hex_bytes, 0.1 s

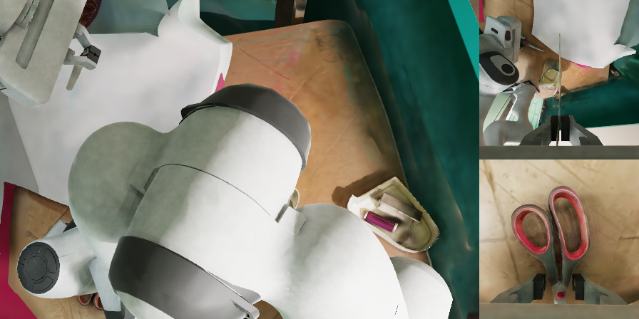R -226 1023 202, 16 97 20, -78 0 62, 31. L -197 637 403, 67 73 -14, 20 0 98, 2. Camera 1053, 0 93 37, 100 0 0

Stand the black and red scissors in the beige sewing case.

7EC8037A9800800800FFF800800800800800800FFF
